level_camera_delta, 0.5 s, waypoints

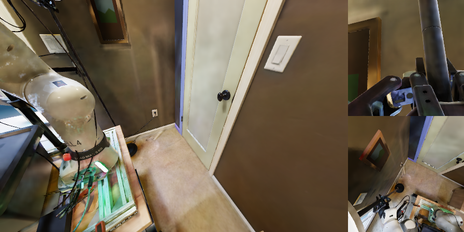R -674 -119 853, -5 60 80, -100 0 -6, 18. Camera 1221, -1 59 80, 100 1 0

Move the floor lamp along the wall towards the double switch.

R542512537498500500482
